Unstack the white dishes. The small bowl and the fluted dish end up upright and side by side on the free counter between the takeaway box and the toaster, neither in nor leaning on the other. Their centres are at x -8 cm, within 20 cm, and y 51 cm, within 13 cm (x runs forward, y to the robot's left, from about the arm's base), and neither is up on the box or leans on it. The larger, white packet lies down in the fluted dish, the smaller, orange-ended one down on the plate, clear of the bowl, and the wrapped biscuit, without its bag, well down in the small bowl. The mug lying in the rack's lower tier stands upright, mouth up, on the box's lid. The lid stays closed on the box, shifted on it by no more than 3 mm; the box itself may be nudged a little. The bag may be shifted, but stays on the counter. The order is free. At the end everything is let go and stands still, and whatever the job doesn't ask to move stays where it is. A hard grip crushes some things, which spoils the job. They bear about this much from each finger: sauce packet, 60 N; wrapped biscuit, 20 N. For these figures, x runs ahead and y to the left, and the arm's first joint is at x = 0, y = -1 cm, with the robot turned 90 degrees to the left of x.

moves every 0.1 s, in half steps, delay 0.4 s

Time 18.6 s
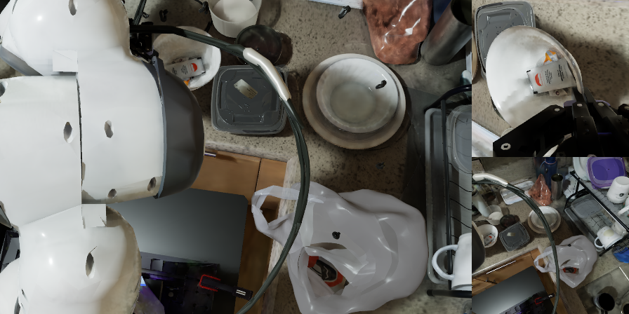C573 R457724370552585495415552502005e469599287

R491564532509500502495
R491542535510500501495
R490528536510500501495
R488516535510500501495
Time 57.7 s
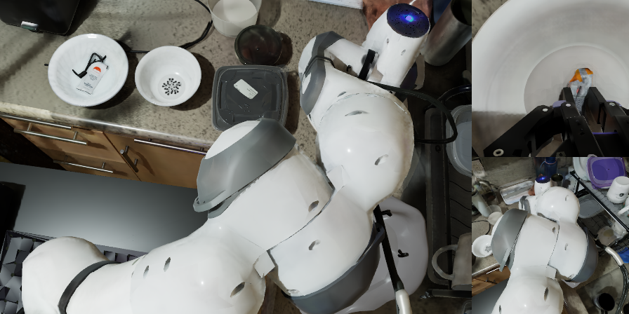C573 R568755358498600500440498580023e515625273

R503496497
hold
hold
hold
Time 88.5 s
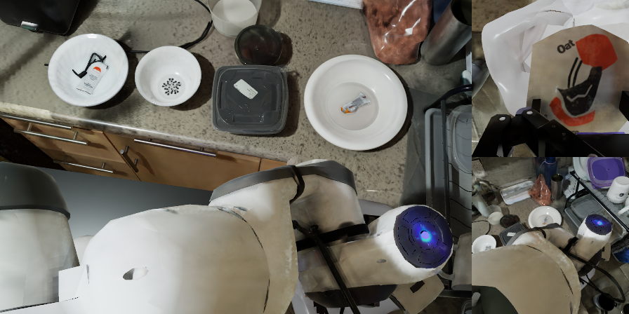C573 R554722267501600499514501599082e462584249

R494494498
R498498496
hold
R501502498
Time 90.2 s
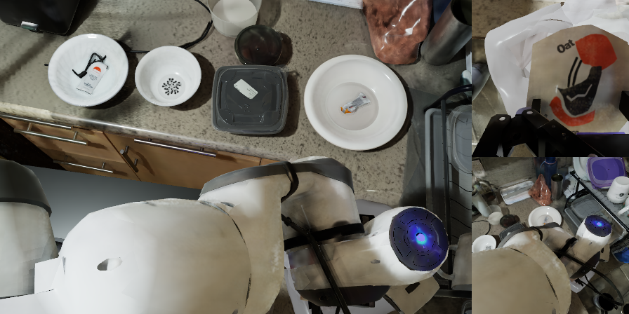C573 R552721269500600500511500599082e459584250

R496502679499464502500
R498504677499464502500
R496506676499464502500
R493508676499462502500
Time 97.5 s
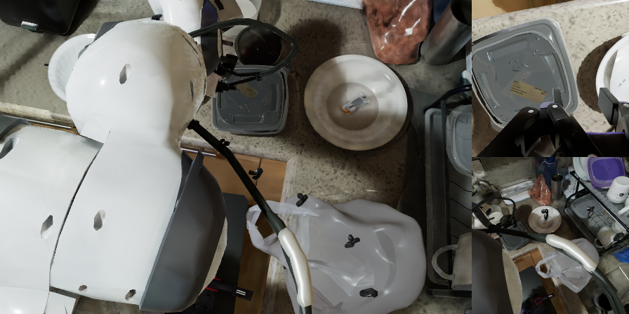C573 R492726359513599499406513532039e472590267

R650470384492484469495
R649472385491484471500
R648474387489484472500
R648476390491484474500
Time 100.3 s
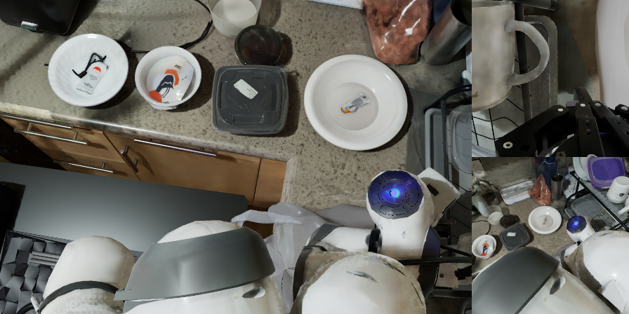C573 R586737282539592496408539510000e496597240

R518428452499494489530
R515484468497496495530
R503514484498498499526
R500522494500498503517
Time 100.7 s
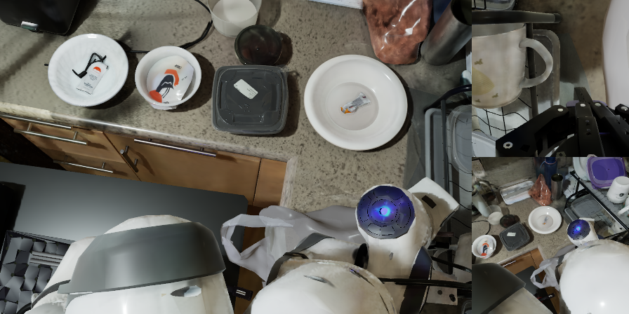C573 R587724275544590500411544510000e487591240

R504516498502500501507
R507508501
R509502502
R509502502
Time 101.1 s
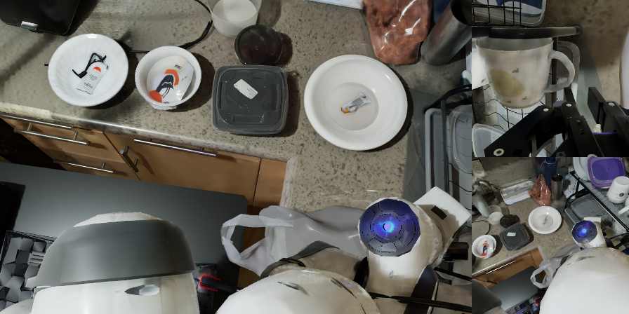C573 R588721271547588499412547507030e483589240

R509502502
R506502502
R503502500
hold
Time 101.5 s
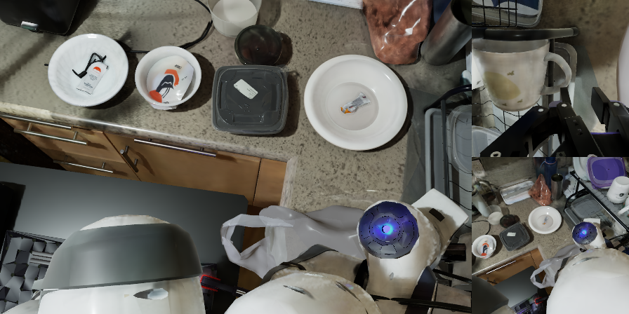C573 R588721271547588499412547506030e484590240

hold
hold
hold
R513524498503500500500
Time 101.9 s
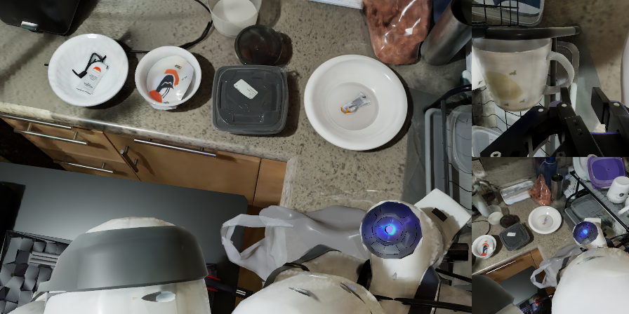C573 R589722271547588499412547507030e485590239

R525548498506500500500
R537570497507500501500
R546584502509500502500
R545578509506500502500
R542566515
R537548519
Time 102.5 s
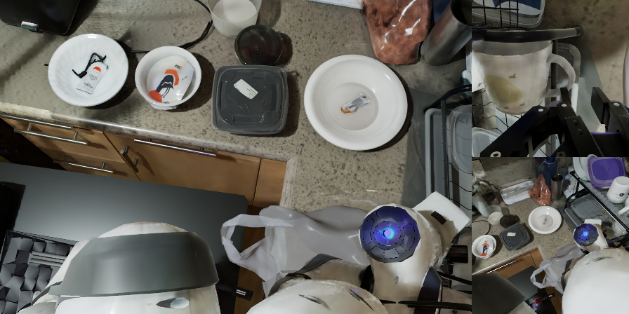C573 R591725270548588500412548508030e489593238

R532534515
R522520511
R515510507
R509504505
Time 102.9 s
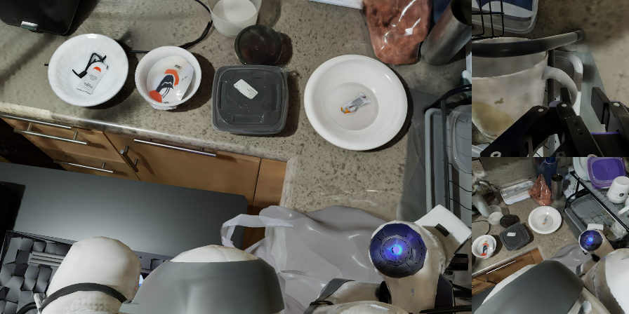C573 R596735270546589503412546509030e499599235

R507500504
R505498504
R505498504
R503500503
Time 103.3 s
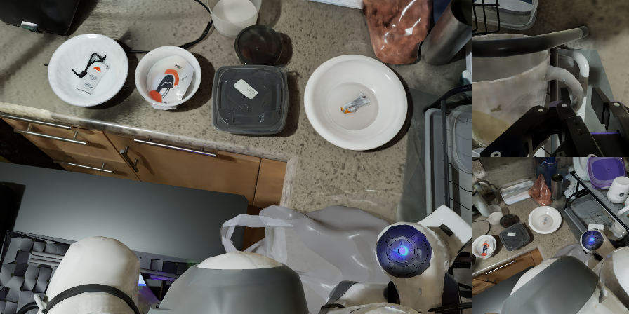C573 R598738271546589503412546509030e503602234

hold
hold
R501500496
R501500496
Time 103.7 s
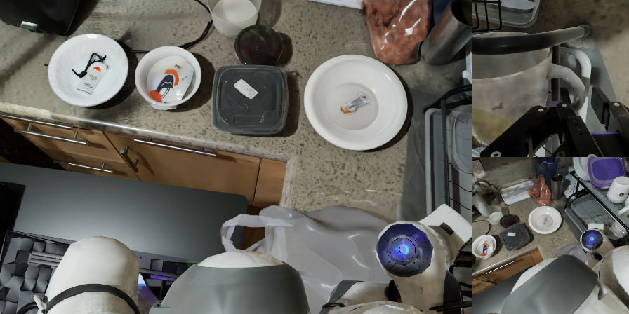C573 R598738271547588503412546509030e503602235

hold
hold
hold
hold
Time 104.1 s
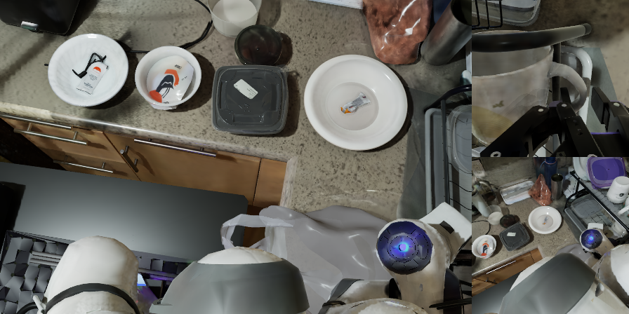C573 R598738271547588503412546509030e503602235

hold
R499498502500500500470
R499498502500500500470
R499498502500500500474
R493502502502498501482
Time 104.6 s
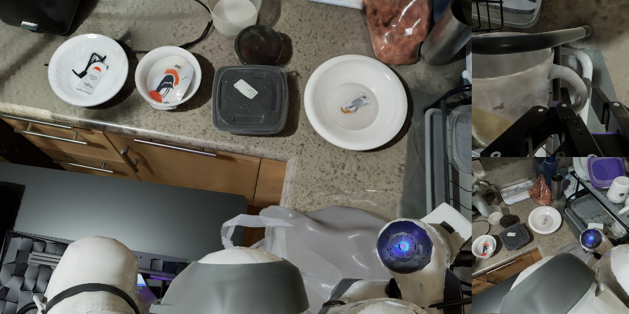C573 R598738271547588502412547509030e503602235

R493502502502498501486
R493500502502498501486
R493500502502498501486
R493500502
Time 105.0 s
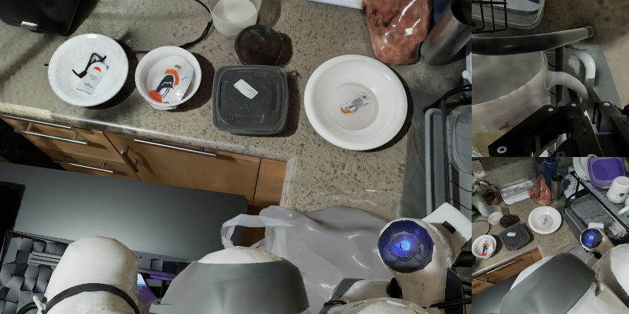C573 R599738271547588502412547509014e503602235

R493500502
R493500502
R493500502
R488484505
R482468508
R467444514
R456422515
R437398517495500496490
R426382515494498492490
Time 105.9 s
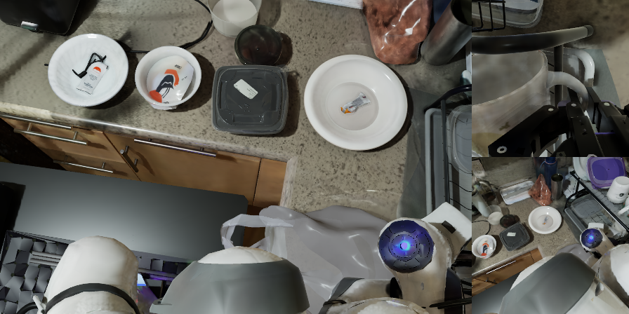C573 R599738272546589503412546509014e502601235

R405372518486496488490
R387370521479492485490
R372378535466486481490
R364386544453482475490
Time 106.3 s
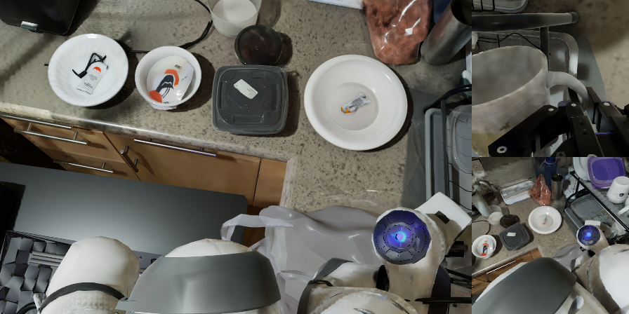C573 R591731277544590504410544509014e493595238

R367400557440478469490
R374406566430474461490
R385410575429472457490
R395412582430470456490
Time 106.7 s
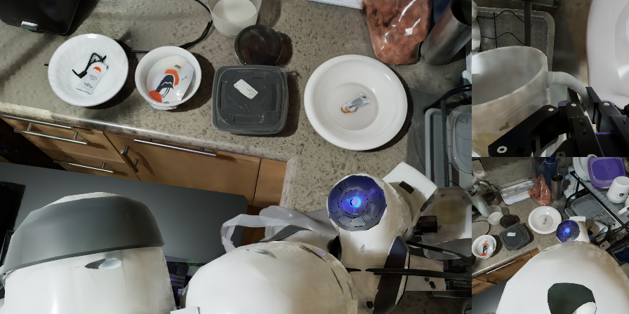C573 R573719285547588500412547496014e472587246

R402414590431470454490
R404418599434468454490
R399428611437468456490
R397434625439468458490
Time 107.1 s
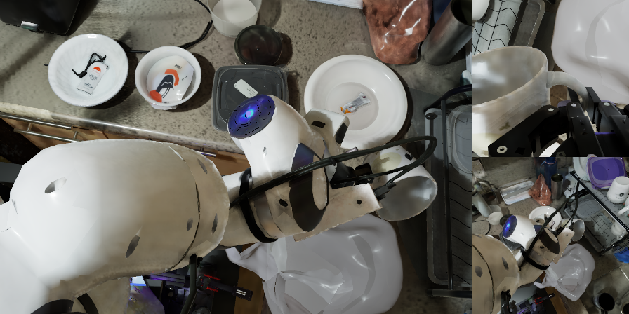C573 R550713297559578480422549462014e449584255

R412452617449474467490
R429460619468480475490
R436476630476482482490
R463488608489492491490
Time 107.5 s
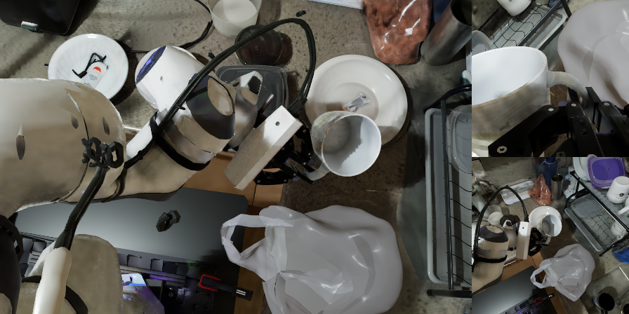C573 R532707308578554467442540429014e442585259

R442510616481490489490
R420524624471486485490
R421546616472486481490
R428572605476488482490
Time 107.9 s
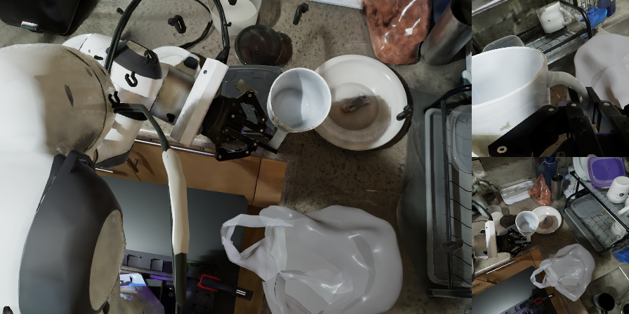C573 R519702320588535469459528414014e461588266

R462576575489496485490
R494568550498502487490
R512536535506506487490
R519504530509508487490
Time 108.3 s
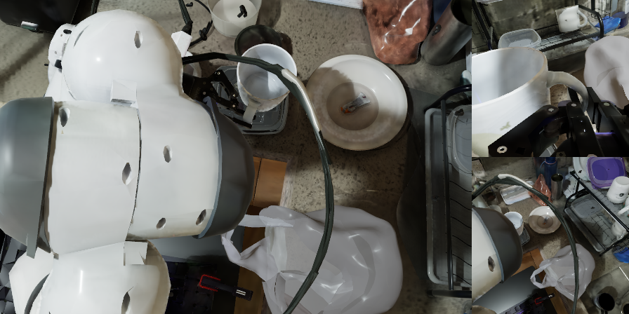C573 R506709333592527473469514406014e481600282

R516482530512506486490
R512470532513504485490
R511468530513502485490
R511468528513502485490
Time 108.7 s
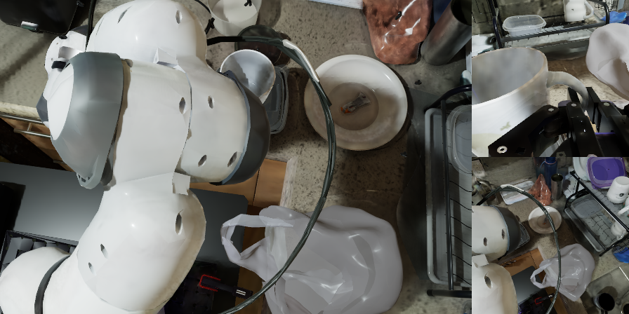C573 R503721335592526472469508405014e485612294

R508474525510502488490
R505484515507500492490
R503494508
hold
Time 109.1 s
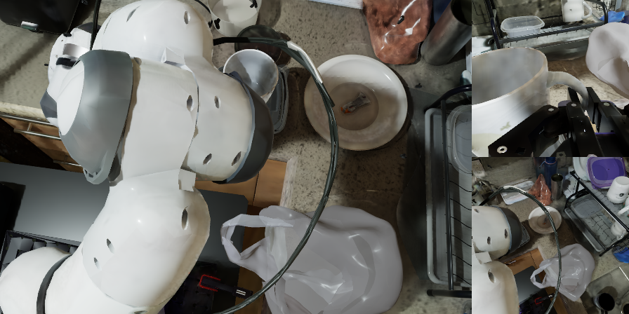C573 R504720337593524472468511406014e486613295

R503504497
R503504497
hold
hold
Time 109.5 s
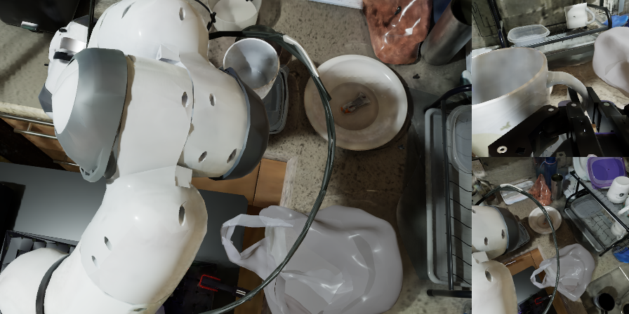C573 R505717339594522472469515406014e485614296

hold
hold
hold
R501520498501500498490
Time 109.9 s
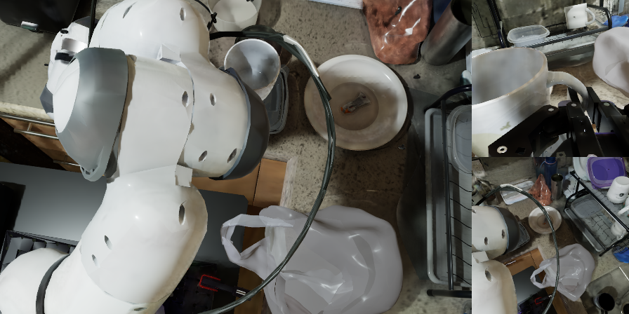C573 R505718339594521472469515406014e485615297

R504540495501500496490
R504552495
R503558497
R499550502
R497538503
R496522505
R498510506
R499502504
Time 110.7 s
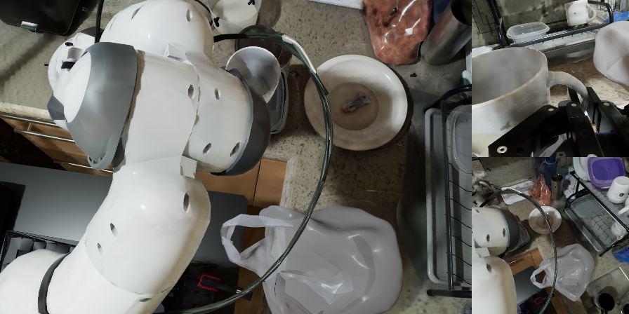C573 R506725338594520473470516406014e486618299

hold
hold
hold
hold
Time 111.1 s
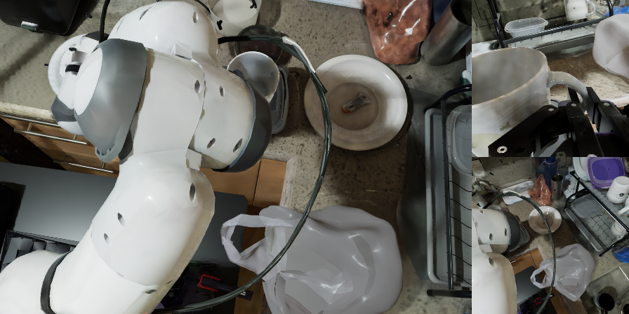C573 R506728338594520473469516406014e487621301

hold
hold
hold
hold
hold
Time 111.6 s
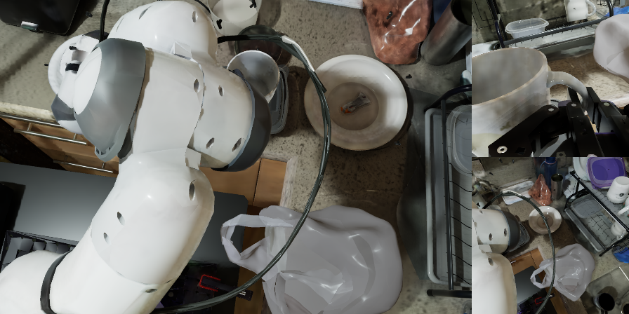C573 R506728339594520472469516406014e487622302

hold
R498500499501500498514
R498500499501500498514
R498500499500500500514
R498506499500500503506
R497510497
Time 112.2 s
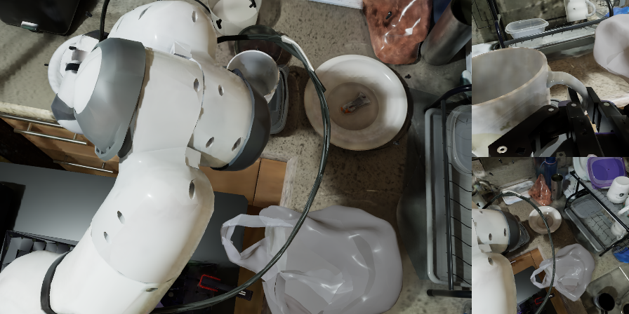C573 R506728339594520472469516406014e486622302

R498510496
R498510496
R498510496
R498510496
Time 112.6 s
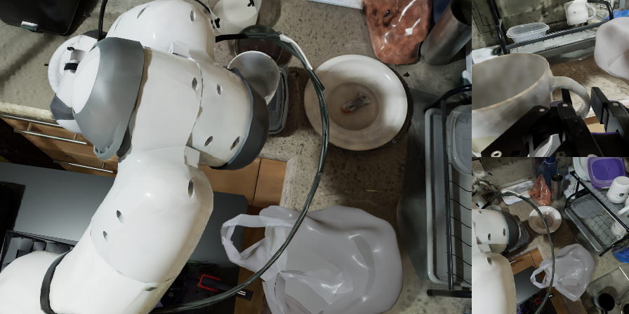C573 R506727339594518472469518406028e486622302

R498510496
R498508496
R473500503
R448492511
R419482523
R400474533
R394446538500500497540
R396422535500502494540
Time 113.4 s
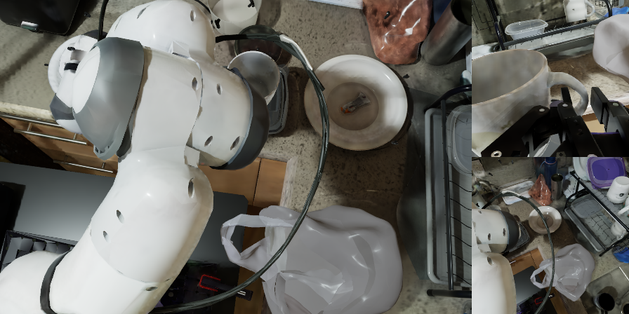C573 R504728338594520472469517406028e485622303

R417420529500504494540
R437422525498504496540
R467442514498504496538
R488456508497504495528
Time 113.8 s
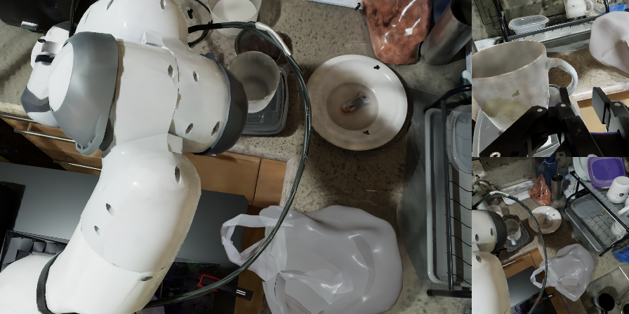C573 R489724343594521474470517406041e479621305

R502468504497502495519
R504472501495502496510
R504474501495502496500
R504474501495502496500
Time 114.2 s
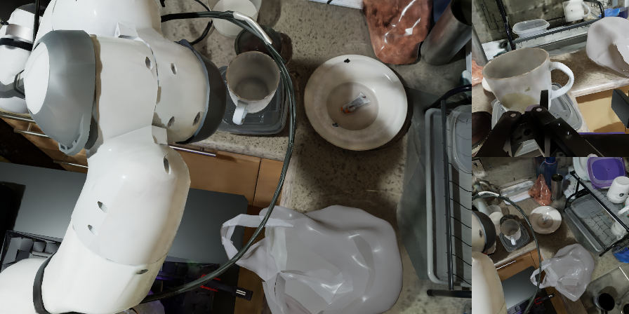C573 R480718345594522473469518407078e474620306

R503476503
R500482503
R499488502
R499494502
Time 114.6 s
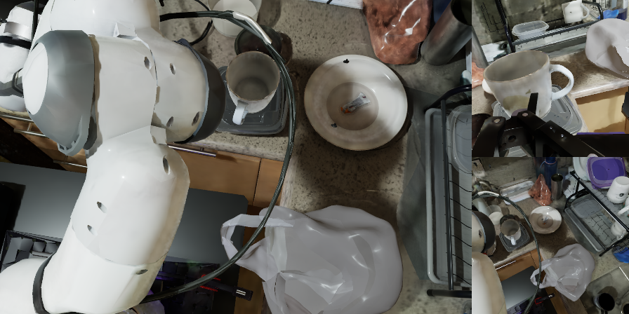C573 R481717345594521473469518407088e474620306

hold
hold
hold
hold
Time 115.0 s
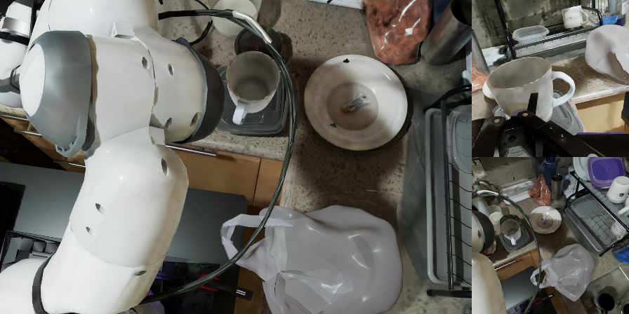C573 R481714346594520472469517407088e474619306

hold
hold
hold
hold
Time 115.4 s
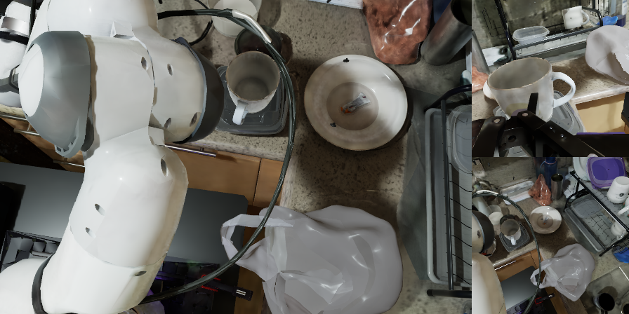C573 R481714346594520472469517407088e474619306

hold
hold
hold
hold
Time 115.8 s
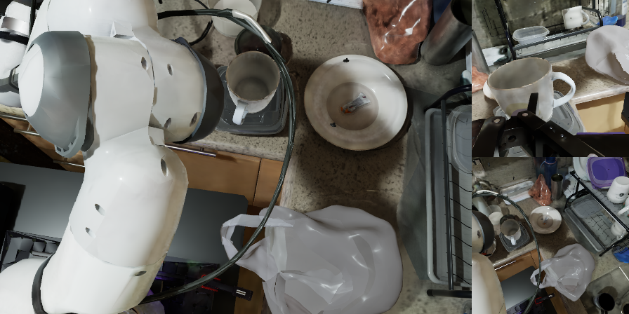C573 R481714346594520472469517407088e474619306

hold
hold
hold
hold
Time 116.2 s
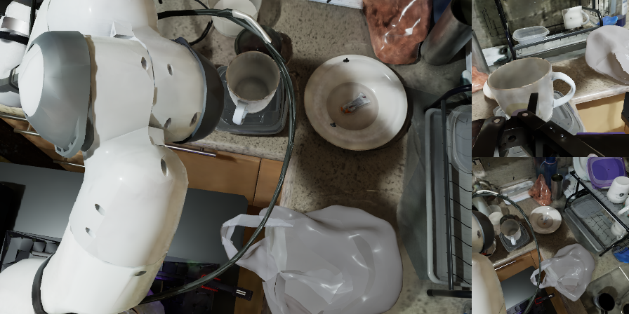C573 R481714346594520472469517407088e474619306

done
